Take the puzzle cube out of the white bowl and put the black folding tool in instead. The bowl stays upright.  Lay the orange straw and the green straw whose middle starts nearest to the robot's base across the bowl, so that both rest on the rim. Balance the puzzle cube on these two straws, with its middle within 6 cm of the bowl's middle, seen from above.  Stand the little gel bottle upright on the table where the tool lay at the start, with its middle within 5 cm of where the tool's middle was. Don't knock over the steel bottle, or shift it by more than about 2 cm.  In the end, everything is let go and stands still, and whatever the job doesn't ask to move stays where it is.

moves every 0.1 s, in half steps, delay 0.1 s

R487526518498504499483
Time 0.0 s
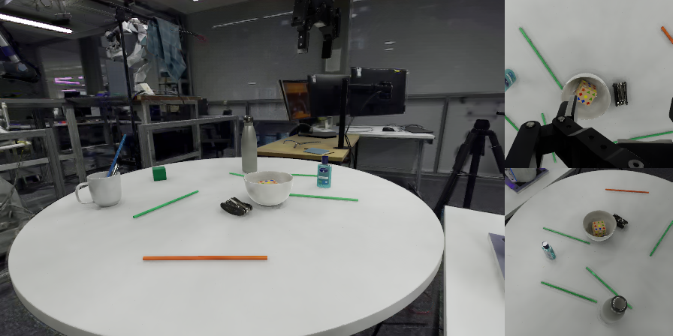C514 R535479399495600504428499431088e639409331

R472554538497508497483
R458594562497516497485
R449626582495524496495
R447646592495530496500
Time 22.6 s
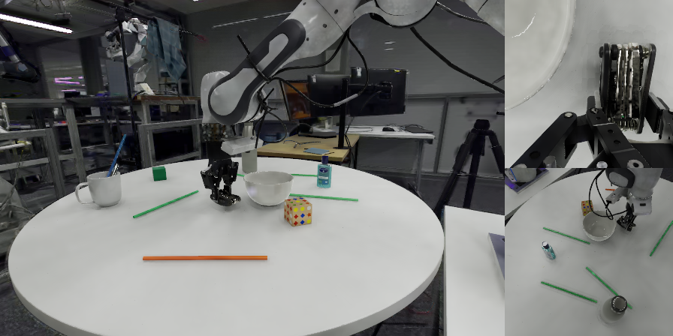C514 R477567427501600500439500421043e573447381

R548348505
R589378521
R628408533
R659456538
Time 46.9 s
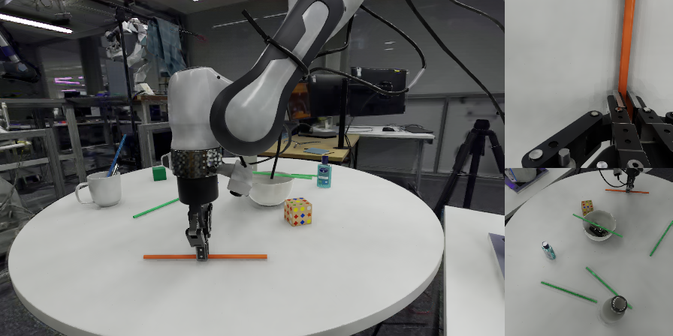C514 R475575363499600500497500400007e569439362

R577388619499520497493
R591388632496520498493
R602398633496522498493
R605408630496524498493
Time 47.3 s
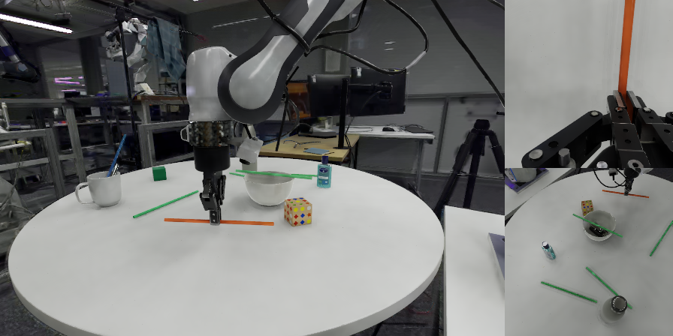C514 R481563383500600502486502401007e578432365

R607418626495524497493
R604426623494524499493
R602434624494524499493
R601440626496524500493
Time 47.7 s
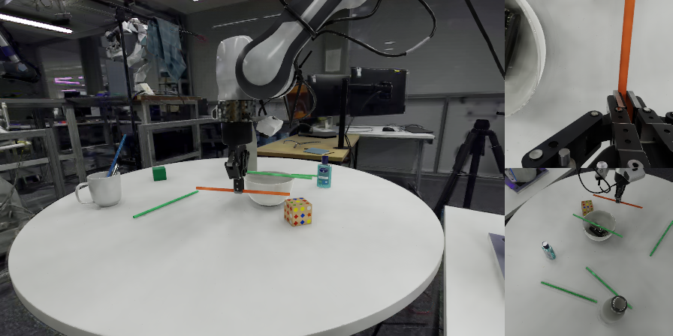C514 R491555403500600502473502404007e586427368

R596454621496520500493
R590466614495516502493
R572486584493512501493
R553502557493508501493
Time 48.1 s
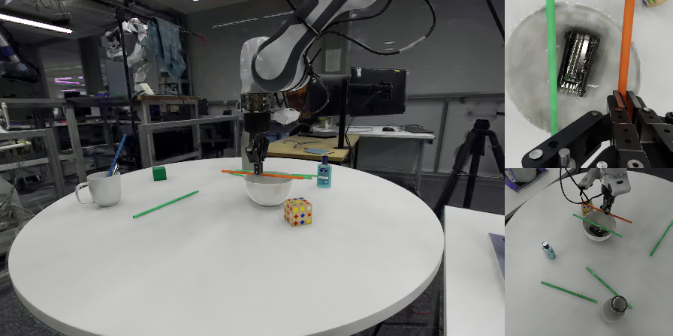C514 R506551428501600503460503408007e592425372

R523512526493504501493
R501518507492500503493
R494514495494498504493
R495508491496498505493
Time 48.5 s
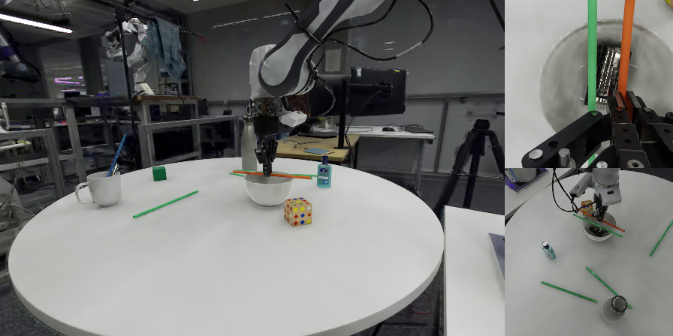C514 R512554434503600502457503410007e593426375

R497500492496498505493
R497496492496498505493
R497496492496498505493
R497496492496498505493
R497496492496498505493
R498496490496498505493
R500496491496498505493
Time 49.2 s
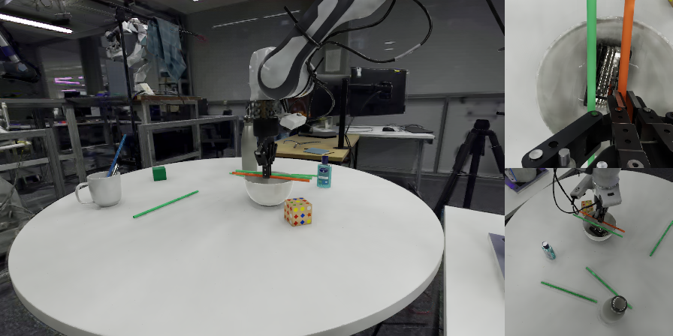C514 R511555434502600502457502410007e592426375

R501496494
R503496495
R503496497
R503496497
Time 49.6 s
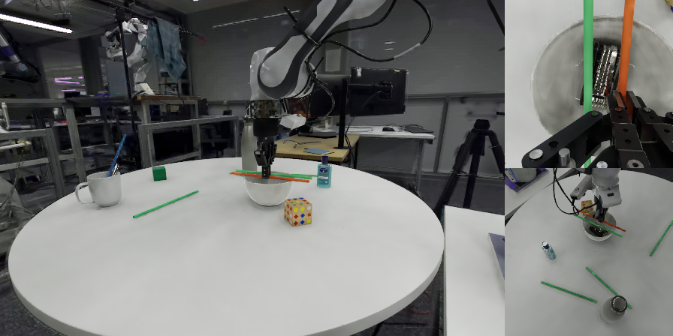C514 R511555433501600500458500409007e592426375

R503496497
R503496497
R503496497
R503496497
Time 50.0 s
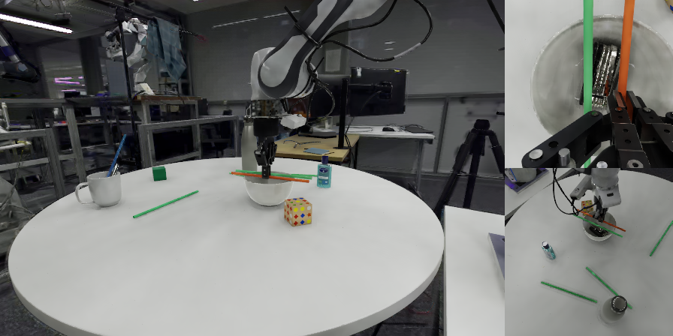C514 R510555433500600500458500409007e593426375

R503496497
R503496499
hold
hold
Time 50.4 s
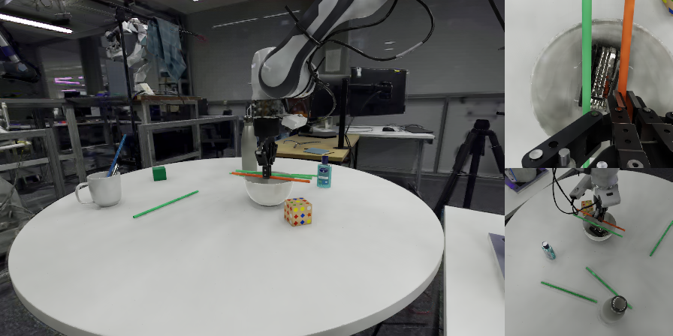C514 R511555433500600500458500409007e593426375

hold
hold
hold
hold
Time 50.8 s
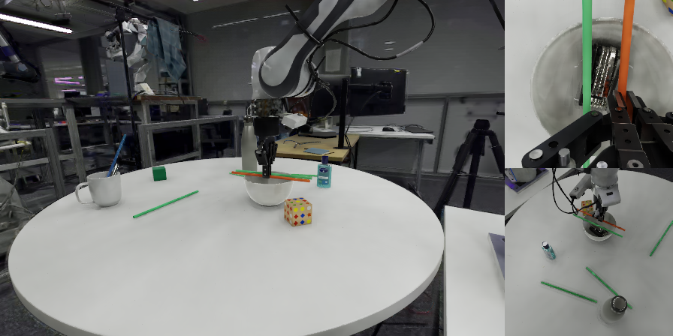C514 R511554433500600500458500409007e593426375

hold
R500500500500500500517
R500500500500500500517
R500500500500500500517
R500500500500500500508
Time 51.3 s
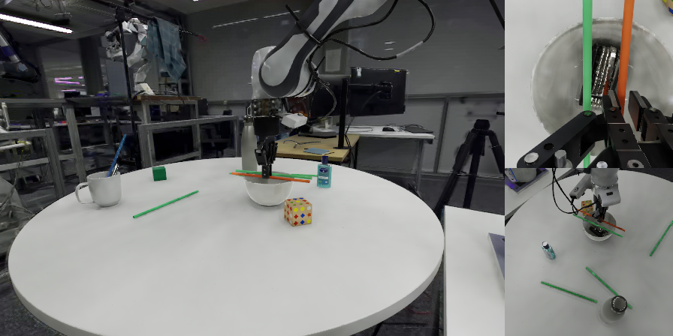C514 R511554433500600500458500409020e593426375

hold
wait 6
R507474494500508500500
R513446486500516500500
R527436460501540498500
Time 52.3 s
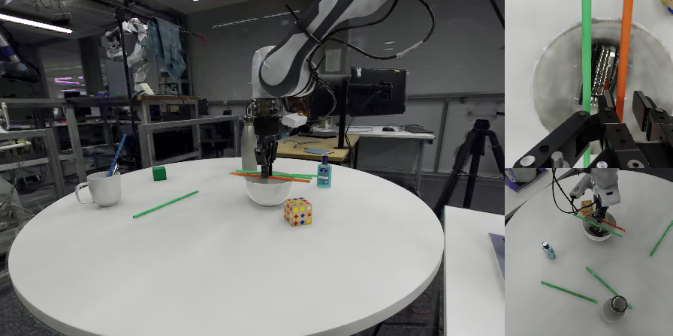C514 R511553433499600500457500410024e594425374

R544434432499558497500
R560460404499578497500
R571486385500588496500
R578512378500594496540
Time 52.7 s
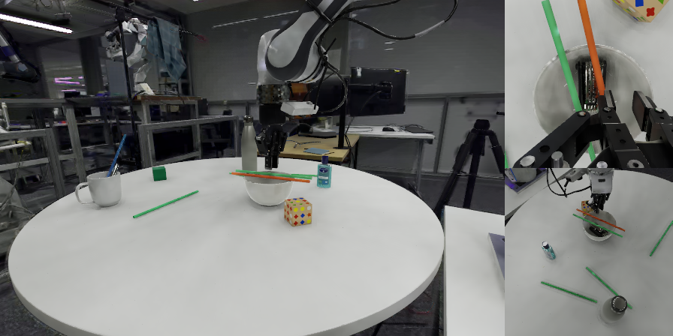C514 R515546425499600499433499426024e599419367

R580528378503596499540
R570532396503578499540
R562530414504560500540
R539514448504538502532
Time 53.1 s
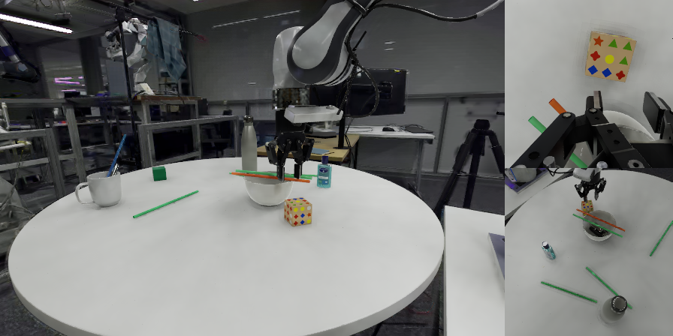C514 R524549409501600498409500458045e604415358

R521504474504522502523
R506496492501512503514
R496494498501506503505
R494496499
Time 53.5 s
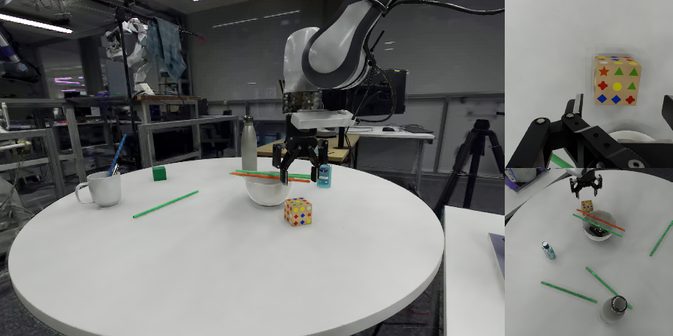C514 R530552403501600499404501472077e607413355

R494498499
R495498497
R497498497
R497500497
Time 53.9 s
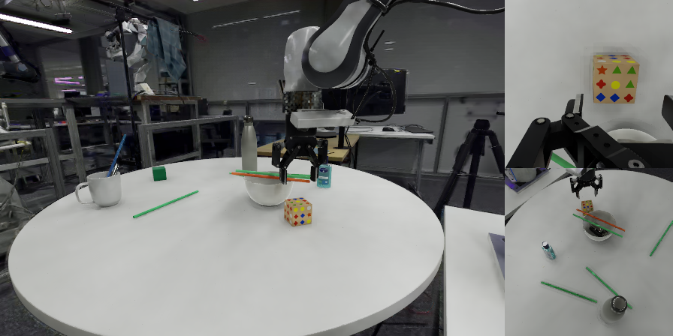C514 R529551403500600499404500473077e607413354

R500500500
hold
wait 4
R497534503
R492568507
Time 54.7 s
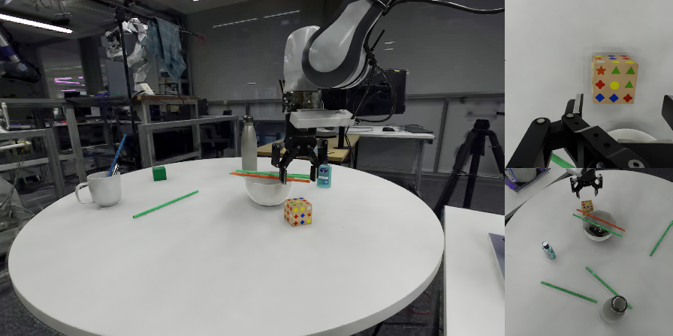C514 R529551403500600500404500474077e607413355

R493592506
R492606507
R498592504
R501574503
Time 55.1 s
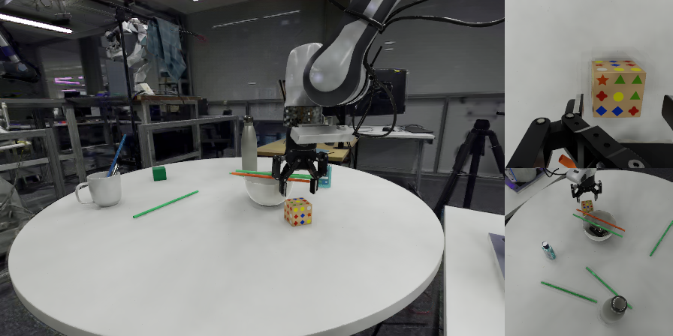C514 R529559403498600499403498474077e603415358

R500546504
R497524505
R497512507
R497508507
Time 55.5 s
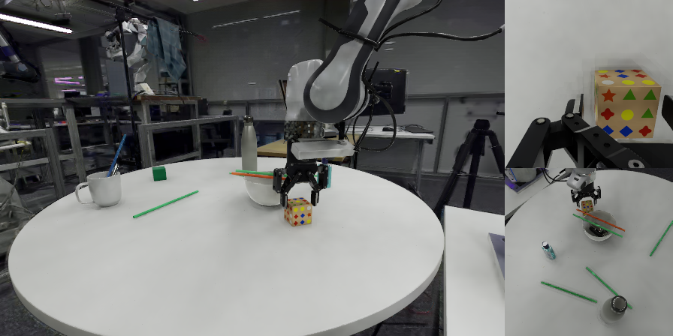C514 R530567402499600498403498474077e598418362

R497508507
R497508507
R496508505
R494508504
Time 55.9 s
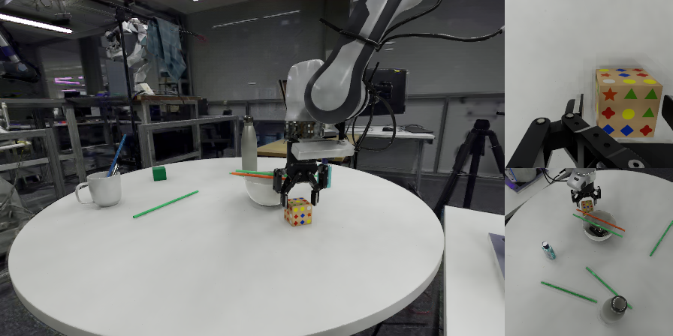C514 R530567402499600499404499474077e598418362

R494506504
R494504504
R496502505
hold
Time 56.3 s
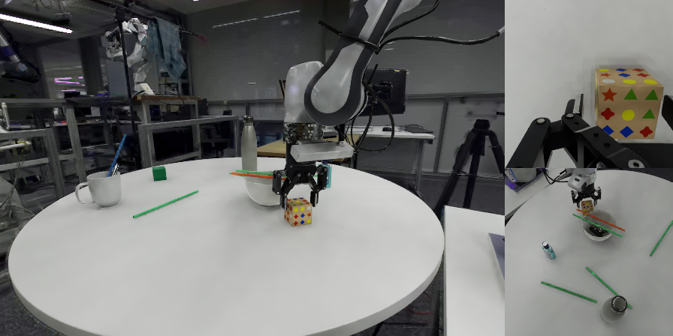C514 R530568403500600499404500473077e597418363

hold
hold
hold
hold
R501498498501502498460
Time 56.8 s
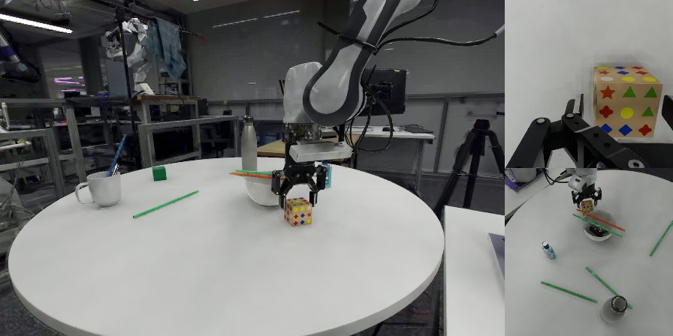C514 R529568403500600499404500473077e597419363

R501498498501502498460
R501498498500500500460
R501498498500500500460
R503500499500500500460
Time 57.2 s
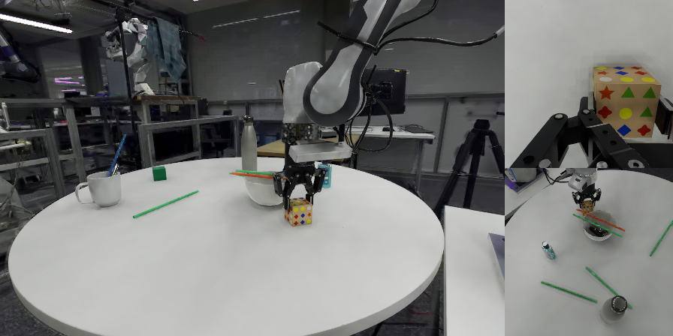C514 R529568403500600500404500474055e597419363

R503500499500500500460
R503500499500500500460
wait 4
R506468496
R510438493
R505390503500484500490
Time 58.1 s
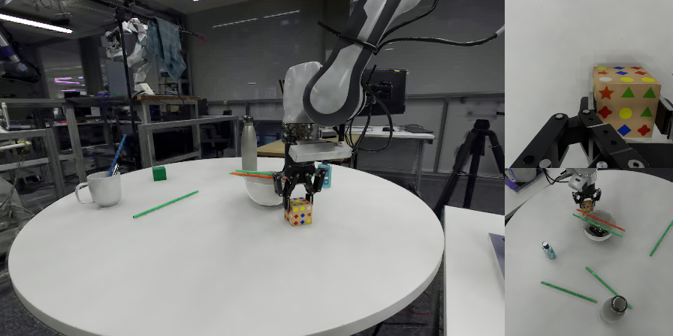C514 R529568403500600500404500474055e598418362

R499348511500468500490
R484336539497444501490
R468342565497428501490
R450380600495416502490
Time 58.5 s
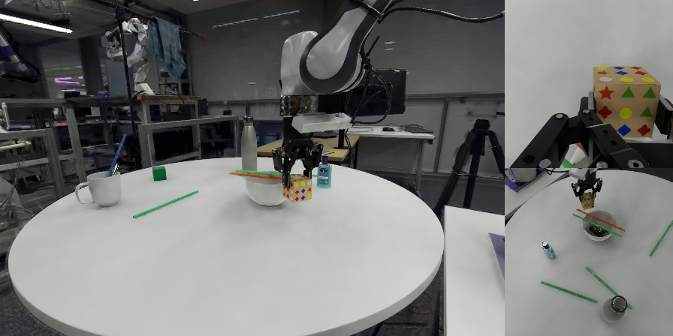C514 R529553405501600501408502462055e605414356

R432418625495408502490
R424468637493412501490
R418506640492418498490
R424540617492438498490
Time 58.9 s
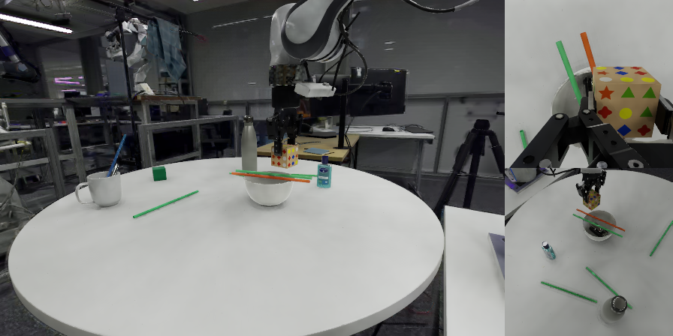C514 R521535424500600503436502423055e606414358

R431558594492452498490
R450558561495470497490
R465548537496480498490
R484530517498488499490
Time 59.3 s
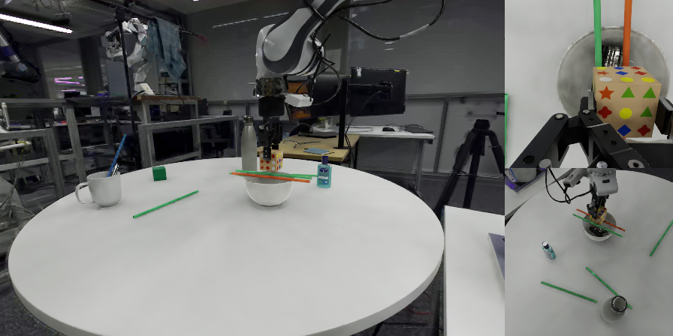C514 R514541435500600501453501412055e597421369

R492516507499492502490
R496504505499494502490
R493500506501494503490
R493500506501494503490
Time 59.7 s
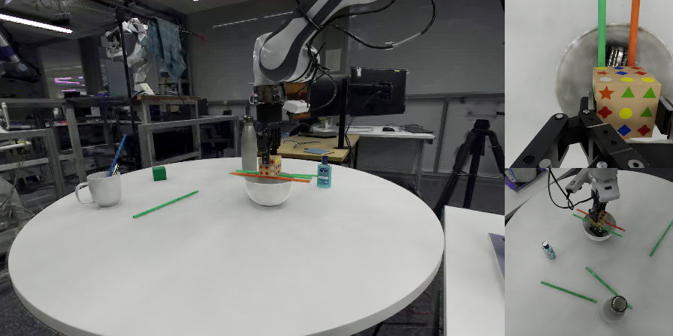C514 R514545436502600500456500410055e595423372

R493500506501494503490
R493500506
R493500506
R493500506
R494500504
R496500505
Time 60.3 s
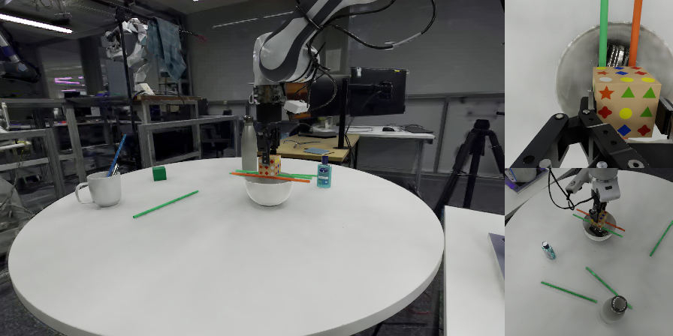C514 R513545437501600500458501409055e595423372

R497502503
hold
hold
hold
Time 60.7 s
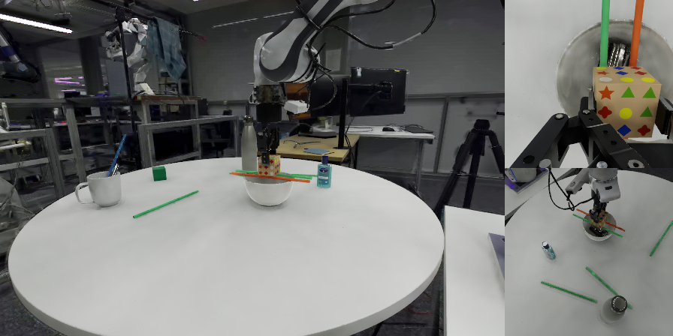C514 R513545437501600500458500409055e595423372

hold
hold
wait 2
R500498500500502500524
R500500500500502500524
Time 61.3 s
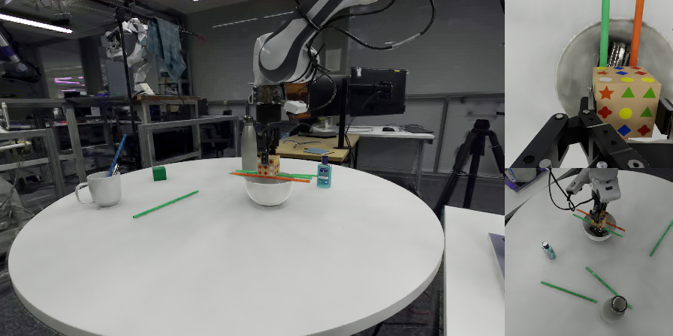C514 R513545437500600500458500409055e595423372

R503500499500502500524
R503500499498502499517
R503500499498502499508
hold
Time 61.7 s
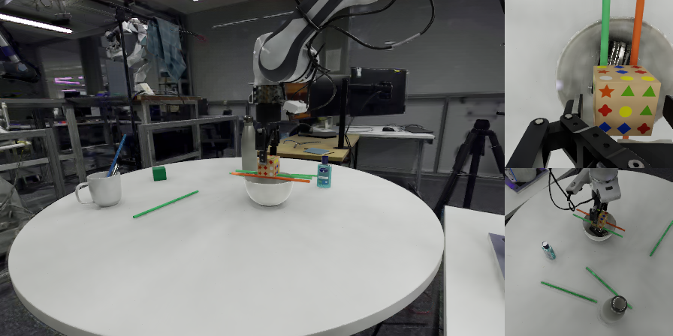C514 R512545437500600500458500409079e595423372

hold
hold
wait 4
R503470497
R507442494
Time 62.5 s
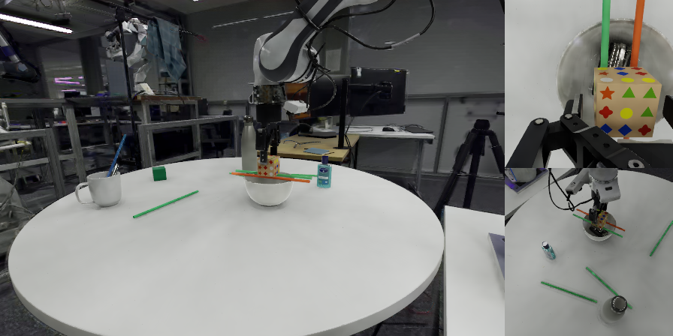C514 R513545437501600500458500409079e595423372

R531424514
R556414532
R593428556501502503500
R623450572499502502500
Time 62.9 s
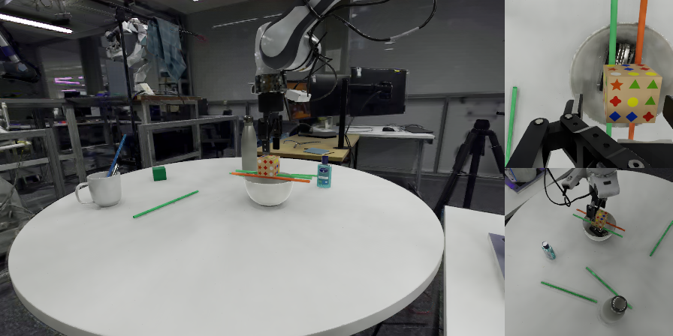C514 R516537441502600500456501410079e598421371

R640476578498504504490
R649496573498504504490
R649510569498502504492
R645516567500502504500
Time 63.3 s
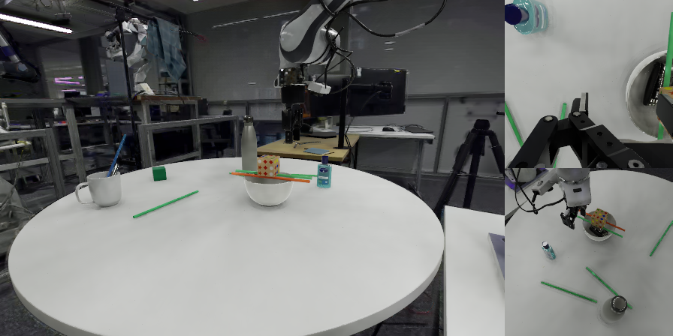C514 R533532454502600500453501412068e604419371

R635520566
R626522565502500505500
R601520553502500505500
R578520545502498505500
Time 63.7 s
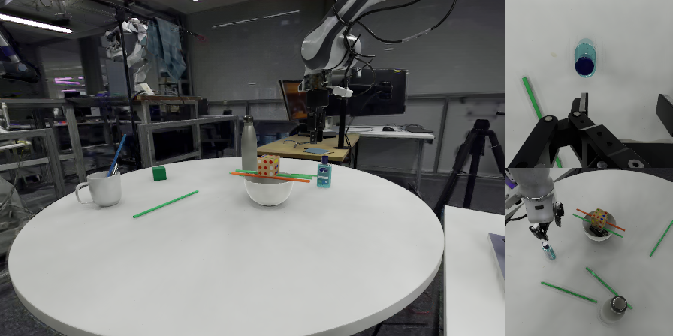C514 R558535468503600498450500413068e609419374

R541516526504496506500
R515512511504496506500
R497508501504496506500
R493504497504496506500
